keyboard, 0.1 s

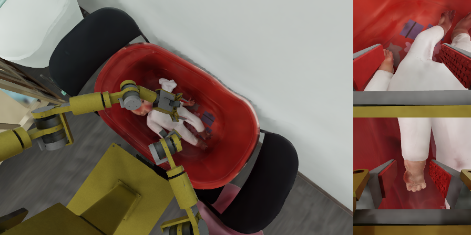R -54 1076 -2, -15 99 4, 73 8 68, 48. L 46 1040 138, 68 72 -17, -14 -10 -99, 78. Camera 1142, 0 100 10, 100 0 0

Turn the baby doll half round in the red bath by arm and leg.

R> d11 r24 s5 q1 z2 L> a18 r20 w8
